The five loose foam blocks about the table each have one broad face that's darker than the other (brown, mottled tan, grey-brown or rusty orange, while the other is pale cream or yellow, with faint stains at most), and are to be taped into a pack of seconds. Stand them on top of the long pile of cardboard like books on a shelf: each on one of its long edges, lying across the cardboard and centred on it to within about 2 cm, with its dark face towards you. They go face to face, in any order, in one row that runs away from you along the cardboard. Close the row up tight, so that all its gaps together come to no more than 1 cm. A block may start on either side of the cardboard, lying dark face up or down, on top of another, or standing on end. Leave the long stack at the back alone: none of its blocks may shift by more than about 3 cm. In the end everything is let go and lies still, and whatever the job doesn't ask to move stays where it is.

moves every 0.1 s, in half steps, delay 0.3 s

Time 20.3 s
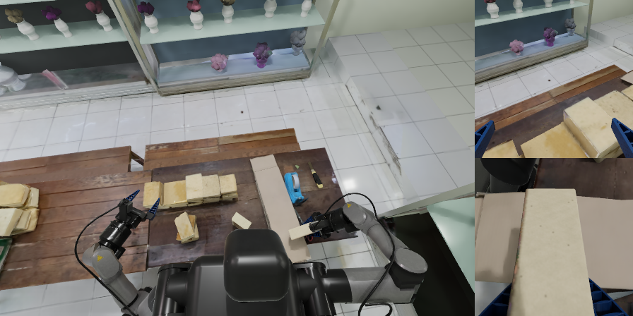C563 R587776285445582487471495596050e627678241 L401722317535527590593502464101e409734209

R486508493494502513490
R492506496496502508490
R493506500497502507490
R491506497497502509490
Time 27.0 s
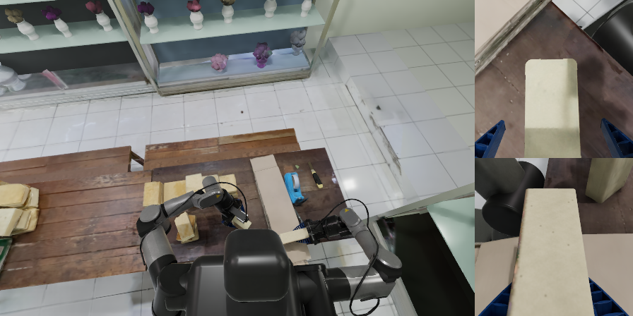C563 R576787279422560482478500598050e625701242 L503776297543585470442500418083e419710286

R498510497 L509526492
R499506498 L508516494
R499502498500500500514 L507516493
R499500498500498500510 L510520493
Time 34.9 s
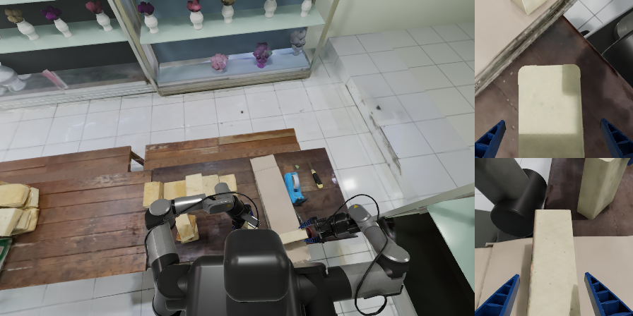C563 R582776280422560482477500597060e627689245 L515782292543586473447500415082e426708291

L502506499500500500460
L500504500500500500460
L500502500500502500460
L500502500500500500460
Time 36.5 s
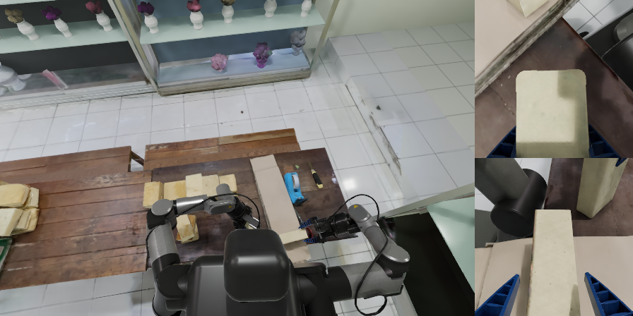C563 R582776280422560482477500597060e627689245 L516781292543586472447499415047e427708291

L498496501
L498496501
hold
hold
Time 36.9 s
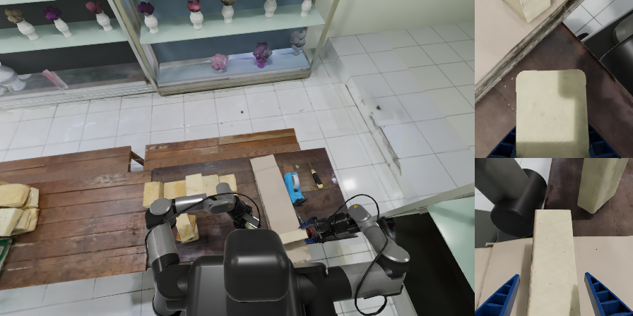C563 R582776280422560482477500597060e627689245 L516778292543586472447500415047e426706291

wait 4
L507494496497498495490e495504496
L524476489487490480490e479518483
L537454487473478460490e458536466
L539432500467466447490e443546447
L526420528468456445490e437548434
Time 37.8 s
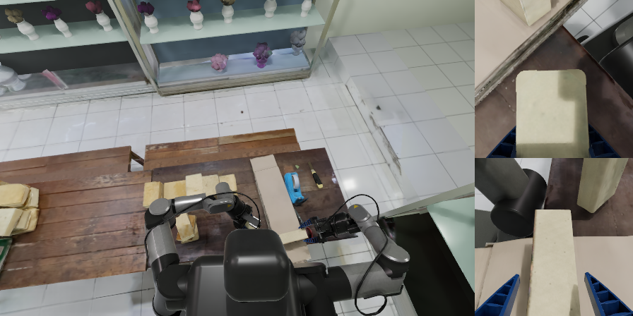C563 R582776280422560482477500597060e627689245 L519776291549582470449500414047e424708289

L508418555472450447490e438544429
L486430569479450454490e444534431
L472448567484458465490e455524441
L477472544489474481490e474514462
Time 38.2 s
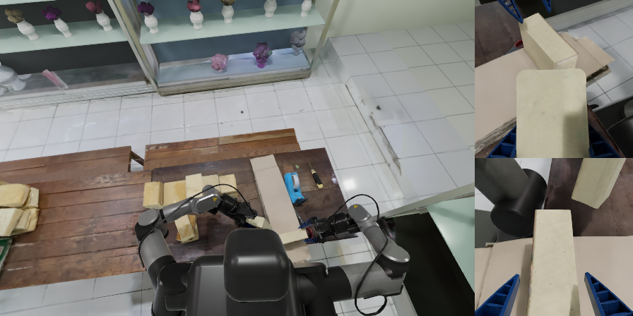C563 R582776280422560482477500597060e627689245 L525759296584548475474495403047e414716279

L489492519496488493490e492506484
L496500505
hold
hold
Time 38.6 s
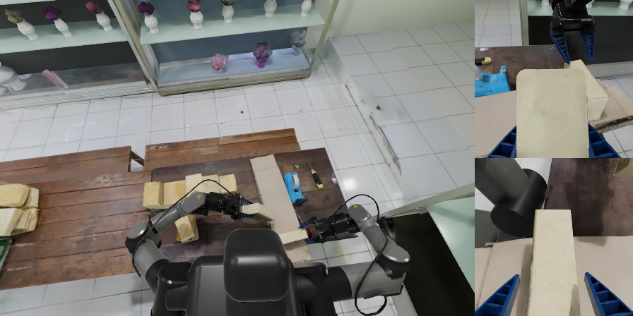C563 R582776280422560482477500597060e626689245 L521751305594532490493491401047e407719270

hold
R474494515498506508500e498512501
R412472552496522529500e493542504
R351440590490536553500e484574506
R334410601485538568500e476590507
R364400591484532566500e472584505
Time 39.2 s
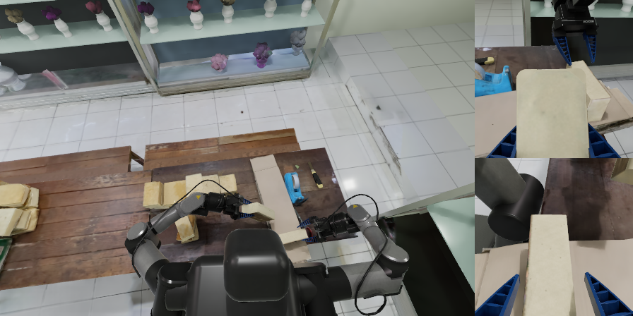C563 R574774285416552487485500599060e625694246 L521751305594532491493490401047e406720270

R418426560487520545500e479556502
R468470524495508518500e490524499
R493494504
hold
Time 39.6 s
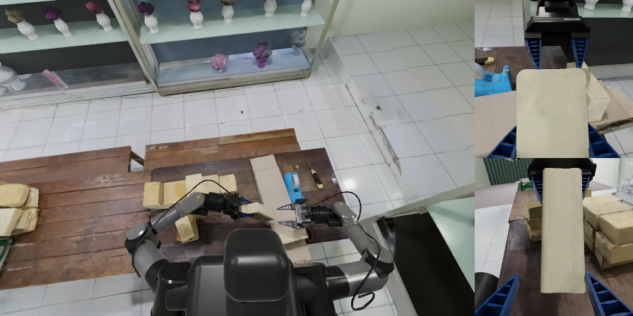C563 R547756303401512505506510599060e622707247 L521751305594532491493490401047e406720270

hold
hold
R497500499498500501506
R494500502500500500505
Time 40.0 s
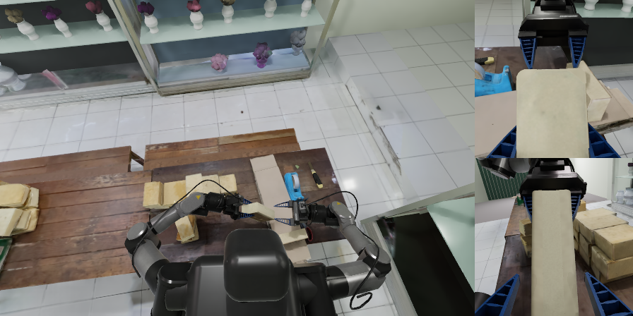C563 R546755303401511505506510599060e621708247 L521751305594532491493490401047e406720270

R485500503500500500513
R476500504500500500511
R471500503500500500508
R469502501
R470502498
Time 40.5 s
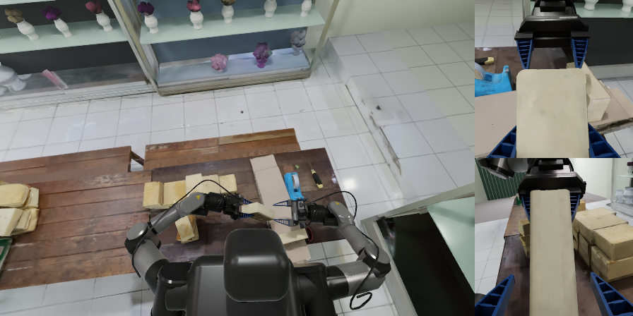C563 R543756304401511506507510599075e621709247 L521751305594532491493490401047e406720270

R476500500
R476500500
R471502500
R468504500
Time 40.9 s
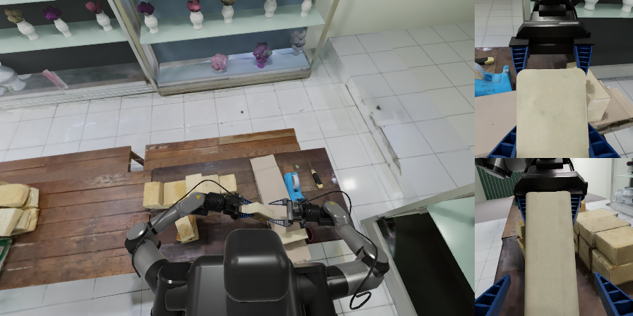C563 R538756304401511506507510599076e620710247 L521751305594532491493490401047e406720270

R476502500
R478500500499498503495
R478502500501498502495
R486502500500500500460
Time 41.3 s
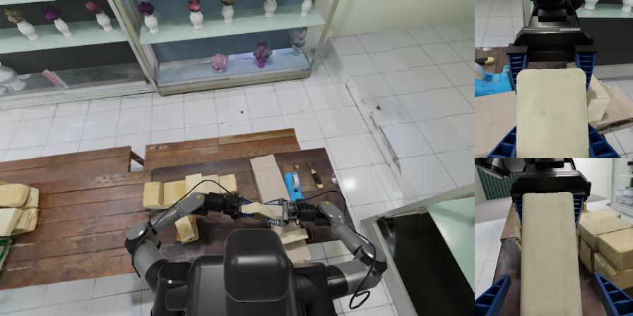C563 R532756305401511506507510599076e619712248 L521751305594532491493490401047e406720270

R494500499500500500460
R499500498500500500460
R500502500500500500460
R500502500500500500460 L499500498500502500536
